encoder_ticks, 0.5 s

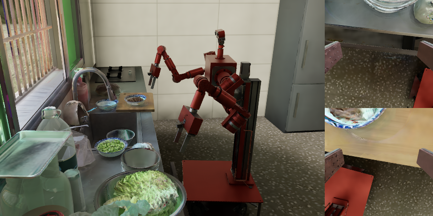R joints 166 -103 -74 -76 -23 134 -28, 551 -265 158, 25 7 -96, 27 -96 0, 94. L joints -47 -10 11 -93 -81 105 -6, 339 790 169, 34 9 -94, 26 -97 0, 94. Torso joints 588. Base. Head 0 12. Camera 375 1981 784, 4 -94 -34, -100 -4 0
3935,874,1203,1179,1791,3569,1734,94,1512,1936,2179,993,1128,3244,1985,94,588,0,0,2048,2048,2180

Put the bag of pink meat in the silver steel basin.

3935,873,1203,1179,1791,3570,1733,94,1511,1936,2179,993,1128,3244,1985,94,588,21,-14,2037,2048,2179
